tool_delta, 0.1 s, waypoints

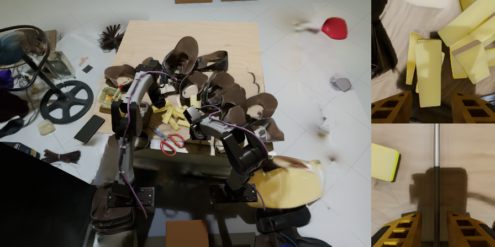R 57 948 427, 4 97 24, 99 -2 -10, 23. L -149 890 594, 12 99 3, 41 -3 -91, 38. Camera 963, -2 88 47, 100 2 0

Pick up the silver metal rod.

R502501502501500500499 L500507471502502500501
